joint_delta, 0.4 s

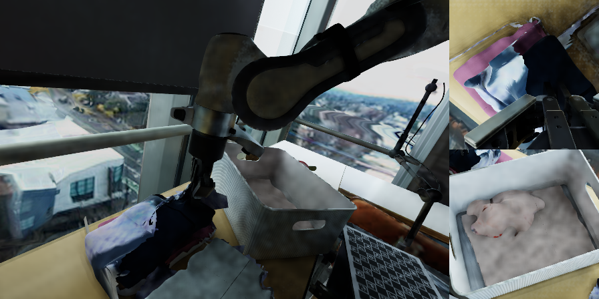R joints 5 42 18 -94 -16 133 -26, 642 233 113, -2 1 -100, -82 57 2, 9. Camera 376 561 408, 53 -77 -35, -74 -62 25

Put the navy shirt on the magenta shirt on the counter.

R510535486503476540509539
